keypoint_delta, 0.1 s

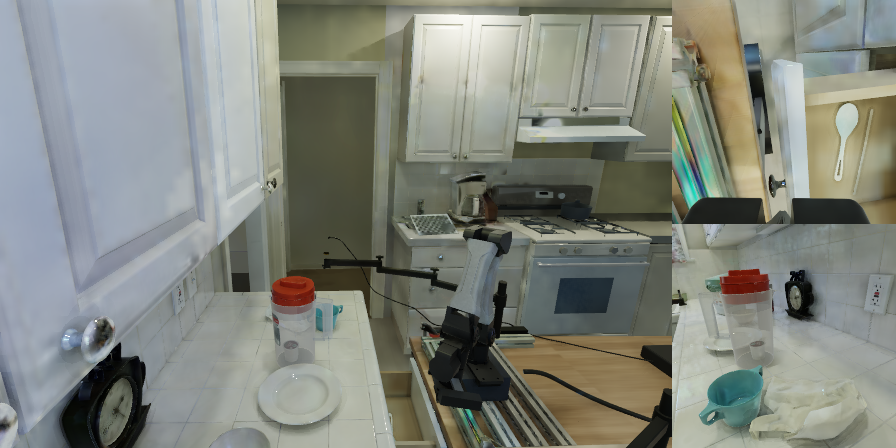R 278 698 783, -12 99 -1, -99 -12 8, 0. Camera 871, 0 26 97, 100 0 0

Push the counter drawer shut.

R501536501504500499504500499
